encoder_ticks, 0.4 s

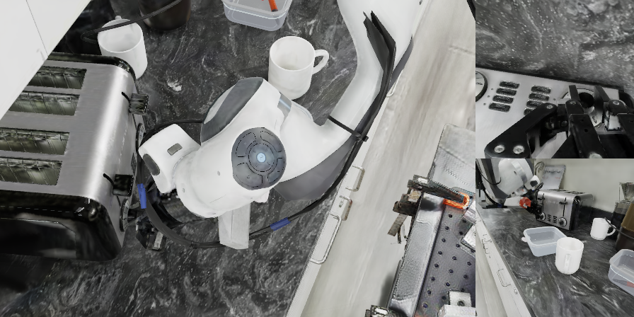R joints -58 61 76 -129 -113 129 63, 596 175 50, 55 2 -84, -30 94 -18, 22. Camera 288 520 963, 19 -47 -86, -92 -38 0
1393,2744,2910,575,764,3513,2770,22

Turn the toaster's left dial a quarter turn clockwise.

1279,2902,2897,603,903,3694,2632,0
